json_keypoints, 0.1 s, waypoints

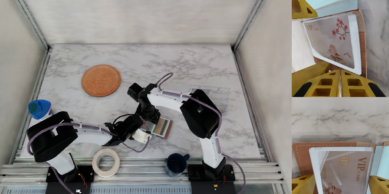R 252 -27 14, -1 2 -100, -37 -93 -1, 61. L 230 19 18, 59 -35 -73, -60 43 -68, 0. Camera -164 -6 944, 51 -2 -86, -1 -100 1
{"right": {"points": [253.0, -28.4, 134.3, 267.1, 11.1, 14.8, 237.6, -64.2, 13.8]}, "left": {"points": [159.7, 60.6, 105.6, 224.0, 23.3, 10.9, 235.9, 14.8, 24.5]}}

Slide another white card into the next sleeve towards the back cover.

{"right": {"points": [253.9, -26.8, 136.0, 264.7, 9.5, 16.5, 238.8, -58.4, 15.6]}, "left": {"points": [157.8, 60.3, 93.9, 217.1, 24.2, -4.5, 229.4, 15.0, 8.4]}}
